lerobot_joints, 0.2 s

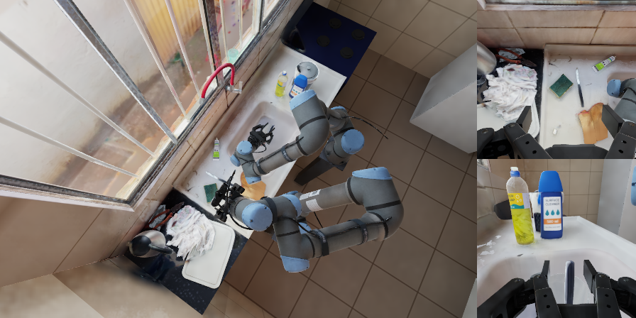R joints -39 -132 -94 -125 61 175, 421 -180 166, -16 -98 -14, -99 16 0, 45. L joints -44 -54 -110 -85 70 39, 377 347 526, 48 0 -88, 3 -100 2, 88. Camera 268 392 1474, 15 -22 -96, -84 -55 0
{"right_j1.pos": -39.1, "right_j2.pos": -132.2, "right_j3.pos": -94.1, "right_j4.pos": -124.7, "right_j5.pos": 60.6, "right_j6.pos": 174.6, "right_grip.pos": 51, "left_j1.pos": -44.3, "left_j2.pos": -54.4, "left_j3.pos": -109.7, "left_j4.pos": -84.9, "left_j5.pos": 70.1, "left_j6.pos": 39.3, "left_grip.pos": 100}

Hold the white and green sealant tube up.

{"right_j1.pos": -38.2, "right_j2.pos": -132.1, "right_j3.pos": -89.1, "right_j4.pos": -129.2, "right_j5.pos": 61.1, "right_j6.pos": 174.4, "right_grip.pos": 52, "left_j1.pos": -44.3, "left_j2.pos": -54.4, "left_j3.pos": -109.7, "left_j4.pos": -84.9, "left_j5.pos": 70.1, "left_j6.pos": 39.3, "left_grip.pos": 100}
